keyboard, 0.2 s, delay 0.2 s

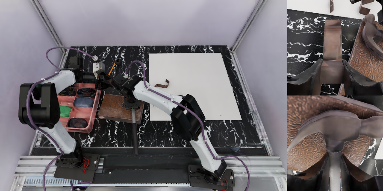R -66 787 389, -3 95 30, 100 1 9, 17. L -173 725 506, 94 30 16, 17 0 -99, 30. Camera 852, -1 86 51, 100 1 0

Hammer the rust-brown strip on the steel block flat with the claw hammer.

R> d5 r31 w1 k2 e4 j15 x17 L> x30
